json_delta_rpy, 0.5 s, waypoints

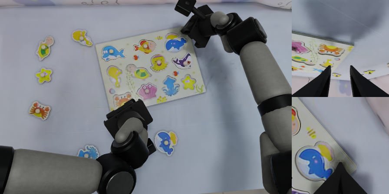R 580 -227 19, 26 44 -86, 87 -50 1, 0. L 336 -22 64, 40 26 -88, -50 86 3, 32. Camera 292 -55 620, 14 -6 -99, -5 -100 6

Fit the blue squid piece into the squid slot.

{"right": {"position": {"x": 0.0, "y": 0.1, "z": 0.0}}, "left": {"position": {"x": -124.1, "y": 105.8, "z": -12.1}, "rotation": {"roll": -3.5, "pitch": 2.7, "yaw": 19.9}, "grip": 0.36}}
